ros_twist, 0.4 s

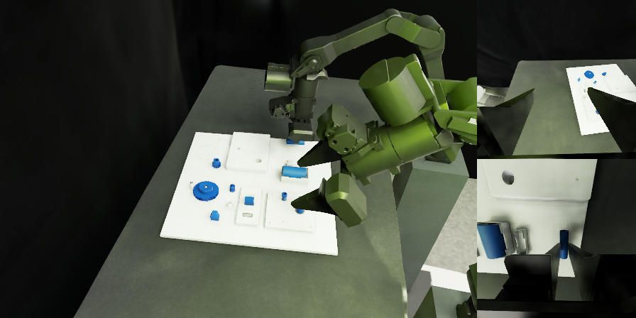R 383 -181 42, 5 1 -100, 15 -99 0, 11. L 348 254 287, 78 1 -63, 2 -100 1, 86. Camera 346 694 693, 17 -74 -65, -97 -23 0

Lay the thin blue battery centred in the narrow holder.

right_twist: {linear: {x: -0.036, y: 0.199, z: 0.048}, angular: {x: 0.03, y: -0.02, z: -0.12}}
right_gripper: {position: 0.004}
left_twist: {linear: {x: 0.000, y: 0.000, z: 0.000}, angular: {x: 0.00, y: 0.00, z: 0.00}}
left_gripper: {position: 0.086}
